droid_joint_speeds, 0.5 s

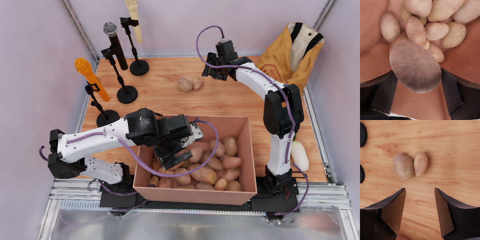R joints 24 115 95 -25 -2 32, 477 -62 144, 63 32 -70, 4 -92 -39, 55. L joints -76 72 79 -81 -4 -10, 58 102 218, 14 -25 -96, -90 -43 -2, 76. Camera -200 15 947, 48 6 -88, 3 -100 -5

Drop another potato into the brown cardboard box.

[0.00, 0.00, 0.01, -0.01, 0.00, 0.01, 0.40, 0.01, 0.00, 0.01, -0.01, 0.01, 0.01, 0.62]
